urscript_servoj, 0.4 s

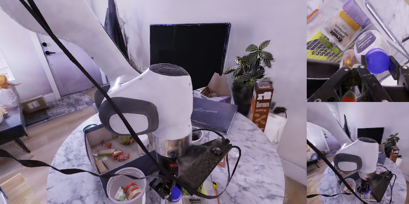R joints 6 15 -37 -143 24 154 -134, 381 -265 138, -1 0 -100, -99 16 1, 40. Camera 145 -429 568, 67 58 -46, 62 -78 -9
servoj([0.1087, 0.2609, -0.6536, -2.4983, 0.4169, 2.6905, -2.3305])
rq_move(141)

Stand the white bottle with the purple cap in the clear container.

rq_move(101)
